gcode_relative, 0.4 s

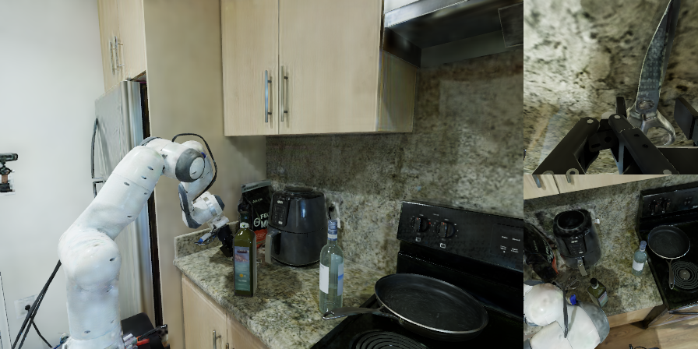R 580 233 14, 28 -43 -86, 84 54 0, 50. Camera -33 -740 562, 61 78 -13, 79 -62 -1

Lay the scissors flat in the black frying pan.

G91 G1 X-0.2 Y0.0 Z2.2 A0.0 B0.0 C0.0 S45.6
